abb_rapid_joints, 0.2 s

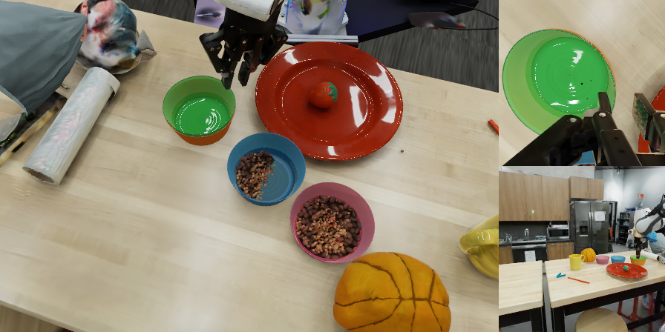R joints -11 -25 -12 -153 -21 137 -33, 389 -191 82, 10 -22 -97, -42 87 -25, 26. Camera 779 -169 540, -45 0 -89, 0 100 0
MoveAbsJ [-10.8,-24.7,-12.0,-152.5,-20.9,137.4,-33.5], vmax, fine, tool0;
g_MoveTo 26.2;

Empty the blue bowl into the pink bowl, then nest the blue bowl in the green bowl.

MoveAbsJ [-7.8,-29.1,-13.9,-150.8,-17.6,133.7,-45.1], vmax, fine, tool0;
